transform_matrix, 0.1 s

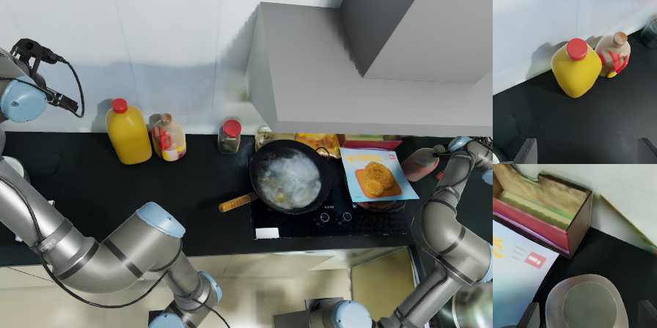R 647 -882 218, 49 29 -82, 49 -87 -1, 88. L 579 572 564, 33 -18 -93, -42 -91 2, 88. Camera 14 211 1292, 46 -16 -87, -7 -99 14
right matrix: 0.716 0.494 0.494 0.647 0.401 -0.869 0.288 -0.882 0.571 -0.008 -0.821 0.218; gripper: 0.088
left matrix: 0.844 -0.422 0.330 0.579 -0.384 -0.906 -0.178 0.572 0.374 0.023 -0.927 0.564; gripper: 0.088

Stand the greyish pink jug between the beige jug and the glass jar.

right matrix: 0.715 0.494 0.495 0.648 0.403 -0.869 0.287 -0.882 0.572 -0.006 -0.820 0.220
left matrix: 0.844 -0.422 0.330 0.580 -0.384 -0.906 -0.177 0.571 0.374 0.023 -0.927 0.564
